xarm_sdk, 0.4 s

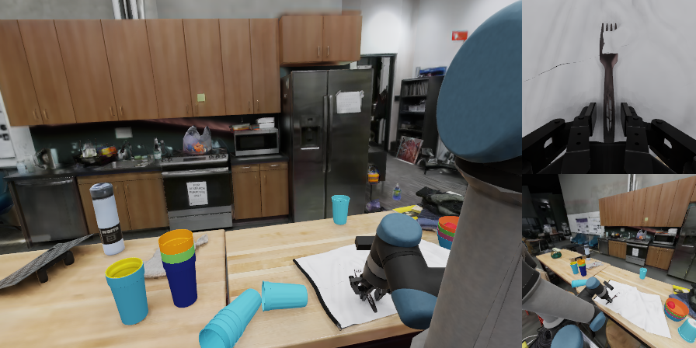R 358 17 23, 42 -14 -90, -32 -95 0, 29. Camera -152 428 540, 93 -24 -27, -26 -96 -6
arm.set_servo_cartesian([357.7, 17.2, 22.7, -179.9, -26.2, -18.6])
arm.set_gripper_position(289)

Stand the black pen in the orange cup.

arm.set_servo_cartesian([357.5, 17.2, 25.7, -179.9, -26.1, -18.6])
arm.set_gripper_position(0)
